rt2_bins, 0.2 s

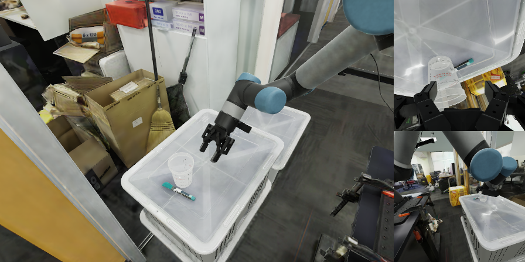R 641 7 120, 13 71 -69, -88 41 25, 71. Camera 363 410 702, 45 -57 -69, -82 -57 -6

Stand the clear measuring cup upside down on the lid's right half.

0 143 124 122 154 102 156 1
